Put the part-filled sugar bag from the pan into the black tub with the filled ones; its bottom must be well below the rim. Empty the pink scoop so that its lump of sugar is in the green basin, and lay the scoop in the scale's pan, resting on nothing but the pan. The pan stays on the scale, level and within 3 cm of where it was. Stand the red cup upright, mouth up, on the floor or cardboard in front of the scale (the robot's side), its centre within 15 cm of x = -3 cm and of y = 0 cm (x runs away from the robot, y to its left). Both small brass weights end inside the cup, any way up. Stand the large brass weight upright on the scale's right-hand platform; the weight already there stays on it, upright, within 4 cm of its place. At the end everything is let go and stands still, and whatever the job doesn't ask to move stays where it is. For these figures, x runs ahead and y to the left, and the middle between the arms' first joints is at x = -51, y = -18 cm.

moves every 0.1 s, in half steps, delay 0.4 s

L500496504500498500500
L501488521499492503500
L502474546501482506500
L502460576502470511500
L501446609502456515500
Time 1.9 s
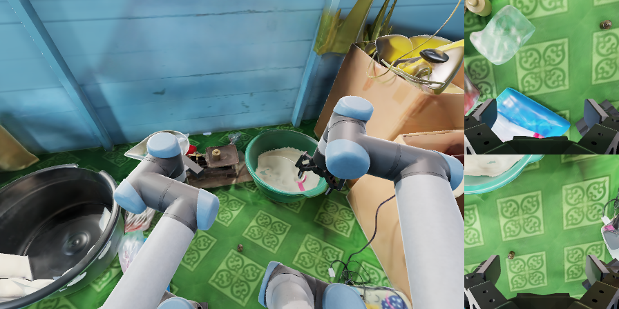C549 R570641346497600496576500436085 L460663340499600499576500435085

L503438643504444519500
L503432676506434522500
L502434704509424523500
L500442729511418526500
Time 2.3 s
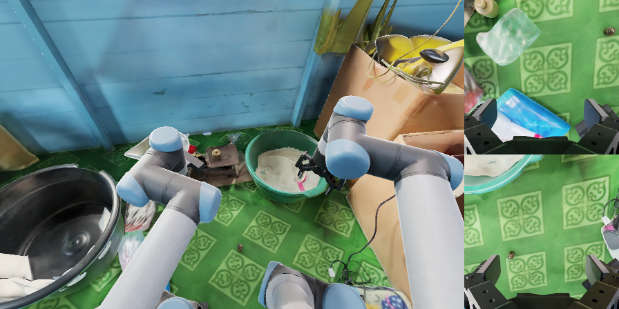C549 R570641346497600496576500436085 L461661345497600500580502440085

L498454749515412528500
L496472764518408529500
L495486704514428524500
L492502711516428523500
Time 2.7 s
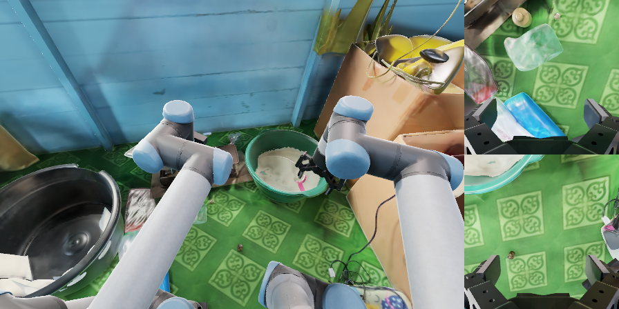C549 R570641346497600496576500436085 L461652364489599500592511462085

L488518713519426524500
L484536729523420526500
L479552737527416528500
L475568733529416529500
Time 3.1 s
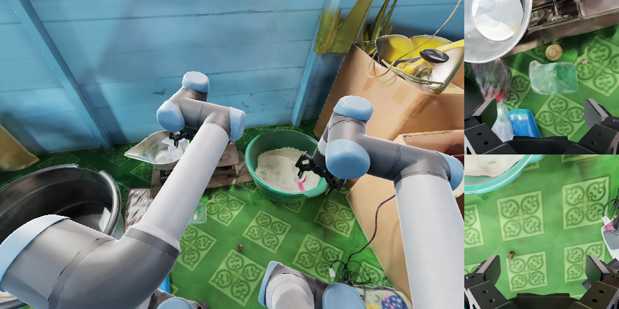C549 R570641346497600496576500436085 L461647394477597501597523497085

L471582719528420527500
L469588696529428525500
L469590669526436524500
L470586640524446521500
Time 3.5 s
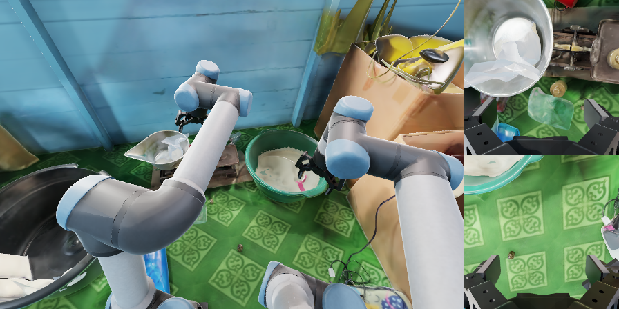C549 R570641346497600496576500436085 L460650420467594501590531530085

L473576610519456516500
L479558578514468512500
L485540549509480506500
L490526527505488504500
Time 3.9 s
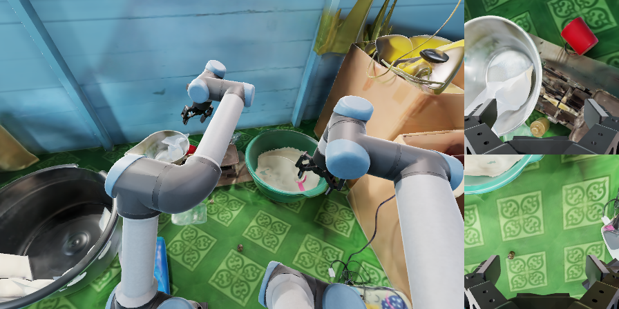C549 R570641346497600496576500436085 L457659445457590500573534560085

L494516513501494502500
L496512505
L496508500
L497508499
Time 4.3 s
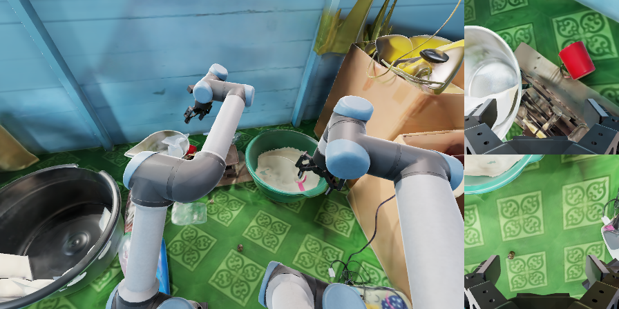C549 R570641346497600496576500436085 L455666456452588500561533572085

L497506499
L497504499
hold
hold
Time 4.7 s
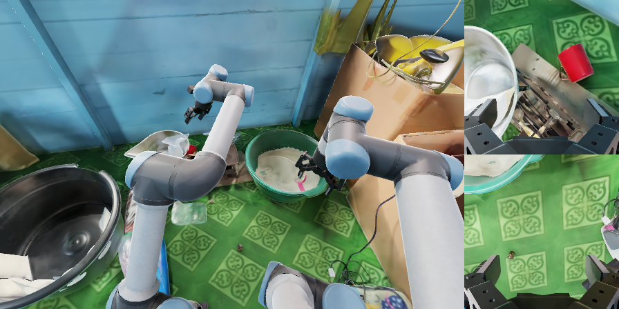C549 R570641346497600496576500436085 L454667457452588500559532574085

hold
L494532518504494502500
L476612557514476503500
L447720602525454503500
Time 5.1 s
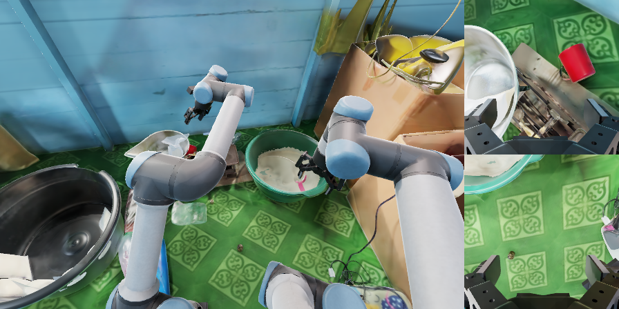C549 R570641346497600496576500436085 L454668457452588499559533573085

L451704593524458504500
L427776607531444505500
L442714577524458504500
L429746576528452504500
L435720558525458503500
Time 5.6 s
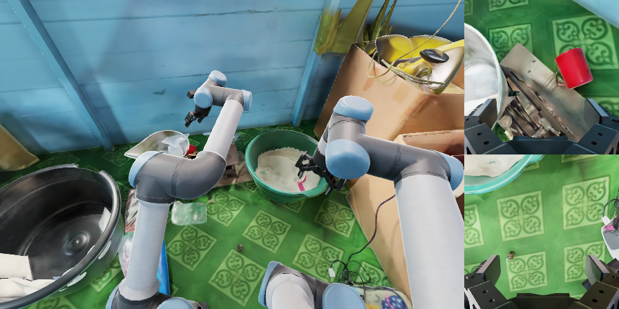C549 R570641346497600496576500436085 L451679462451587499553531579085

L450666542520468502500
L466610525513478502500
L482560513507488500500
L492530507503494501500
